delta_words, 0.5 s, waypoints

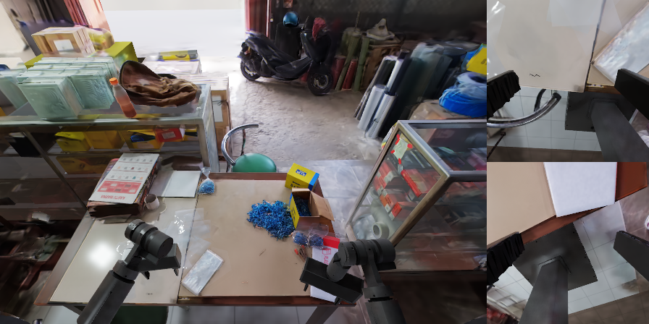R 258 867 269, 0 100 0, 91 0 -42, 96. L -297 864 336, 0 100 0, 99 0 12, 96. Base. Camera 965, 0 68 73, 100 1 0

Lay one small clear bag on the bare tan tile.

R right 0 open 1 L right 0 close 1 B526499501
